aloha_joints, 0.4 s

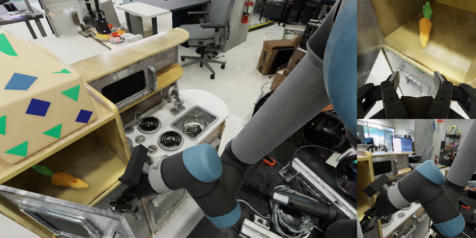R joints -167 -55 130 -212 -70 -17, 520 344 240, 60 49 -63, 63 -78 0, 58. Camera 230 393 737, 53 -51 -68, -69 -72 0
[-2.913, -0.967, 2.271, -3.707, -1.227, -0.298, 0.68]

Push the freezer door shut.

[-2.953, -1.013, 2.354, -3.719, -1.186, -0.356, 0.68]
